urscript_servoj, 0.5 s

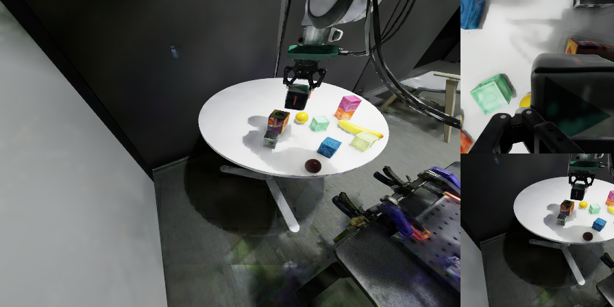R joints -4 25 6 -106 -2 131 56, 638 26 178, -1 1 -100, 78 62 0, 69. Camera 222 510 455, 65 -25 -71, -43 -90 -8
servoj([-0.0618, 0.4320, 0.1084, -1.8574, -0.0364, 2.2825, 0.9770])
rq_move(57)

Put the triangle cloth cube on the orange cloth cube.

servoj([0.0096, 0.5492, 0.0988, -1.7004, -0.0547, 2.2420, 1.0992])
rq_move(174)
